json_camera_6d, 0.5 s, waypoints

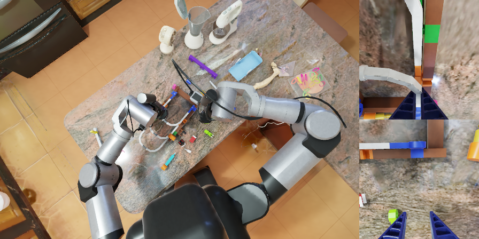R 129 -25 869, -12 9 99, 63 -77 14, 29. L -86 -61 920, 19 -7 98, -78 -62 11, 8. Camera 960, 0 -17 -99
{"right": {"position": [0.129, -0.025, 0.869], "rotation": [-0.772, -0.635, -0.034, 0.625, -0.767, 0.142], "gripper": 0.029}, "left": {"position": [-0.086, -0.061, 0.920], "rotation": [-0.596, 0.785, 0.169, -0.781, -0.616, 0.105], "gripper": 0.008}}

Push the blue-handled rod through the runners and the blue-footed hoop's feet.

{"right": {"position": [0.130, -0.025, 0.870], "rotation": [-0.772, -0.635, -0.034, 0.625, -0.767, 0.142], "gripper": 0.030}, "left": {"position": [-0.086, -0.059, 0.932], "rotation": [-0.598, 0.786, 0.158, -0.781, -0.615, 0.105], "gripper": 0.000}}
